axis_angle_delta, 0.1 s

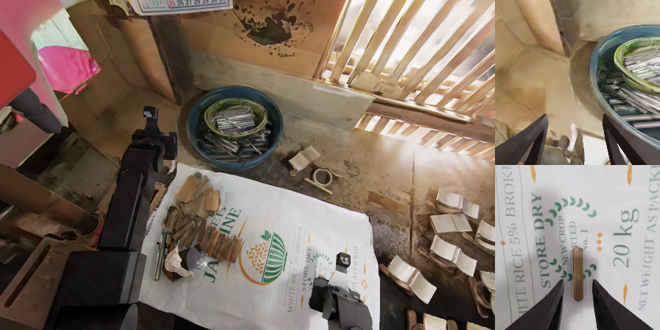R 224 -186 58, 26 -9 -96, -32 -95 0, 29. L 613 265 214, 85 6 -52, -1 -99 -13, 57. Base. Camera 218 24 726, 50 -1 -87, 0 -100 1

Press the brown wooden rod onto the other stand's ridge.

right position: -0.1 0.1 -0.2; rotation: -0.02 0.68 0.73 0.5; gripper: 2.9
left position: 0.0 0.0 0.0; rotation: 0.21 0.24 0.95 0.1; gripper: 5.8
base: 0.0 0.0 0.0
